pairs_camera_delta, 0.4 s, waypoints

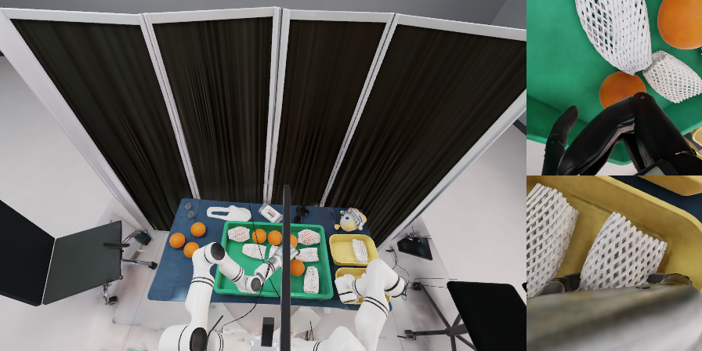R 523 544 1117, -12 47 88, 93 -26 26, 62, tips -14 87 130, -23 139 141, -26 81 85, -45 81 83, -54 83 61. L 133 423 1131, 32 74 60, 72 -60 36, 85, tips 16 75 136, 27 147 140, 27 81 82, 47 80 82, 56 81 61. Camera 1229, 2 -67 -75

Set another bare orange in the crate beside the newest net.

R: position x=-42 y=-63 z=-30 rotation rx=+0.8 ry=-10.6 rz=-12.5 grip=-44 thumb thumb_x=+0 thumb_y=-1 thumb_z=+1 | L: position x=-122 y=-24 z=+4 rotation rx=+0.0 ry=-4.8 rz=-4.6 grip=+11 thumb thumb_x=+0 thumb_y=-2 thumb_z=+1 index index_x=+0 index_y=+2 index_z=+0
